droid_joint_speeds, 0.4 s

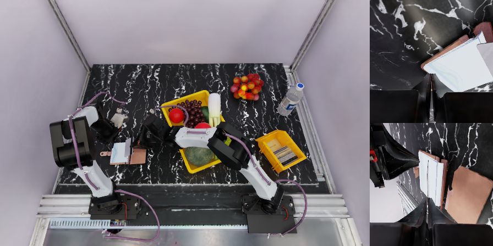R joints 60 132 90 7 -11 71, 245 251 60, 23 79 -56, 4 -59 -81, 1. L joints 13 102 59 -49 11 47, 257 363 15, 1 -18 -98, -55 -82 15, 0. Camera -172 14 963, 50 1 -86, 0 -100 -1

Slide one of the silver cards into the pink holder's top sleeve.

[0.00, 0.00, -0.01, 0.00, 0.01, 0.00, 1.00, 0.00, 0.00, 0.00, 0.00, 0.00, 0.00, 1.00]
